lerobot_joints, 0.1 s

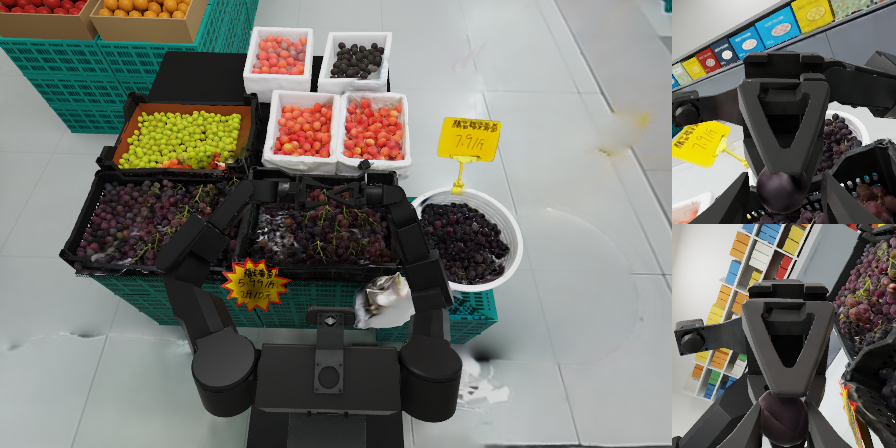R joints -47 15 23 -90 -112 -15 67, 484 2 337, -1 100 0, 42 1 -91, 23. L joints 67 -32 -56 78 44 -55 8, 485 14 335, -1 -100 -1, -91 1 -42, 39. Camera -103 1 1181, 51 -1 -86, 2 -100 2
{"right_j1.pos": -46.8, "right_j2.pos": 14.5, "right_j3.pos": 23.1, "right_j4.pos": -90.4, "right_j5.pos": -112.1, "right_j6.pos": -14.8, "right_j7.pos": 67.0, "right_grip.pos": 23, "left_j1.pos": 66.7, "left_j2.pos": -32.0, "left_j3.pos": -55.8, "left_j4.pos": 78.1, "left_j5.pos": 44.2, "left_j6.pos": -54.8, "left_j7.pos": 8.3, "left_grip.pos": 39}

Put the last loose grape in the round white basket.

{"right_j1.pos": -46.4, "right_j2.pos": 18.7, "right_j3.pos": 21.4, "right_j4.pos": -91.1, "right_j5.pos": -112.9, "right_j6.pos": -14.9, "right_j7.pos": 69.1, "right_grip.pos": 20, "left_j1.pos": 66.6, "left_j2.pos": -34.9, "left_j3.pos": -55.1, "left_j4.pos": 77.7, "left_j5.pos": 43.5, "left_j6.pos": -56.9, "left_j7.pos": 10.4, "left_grip.pos": 40}
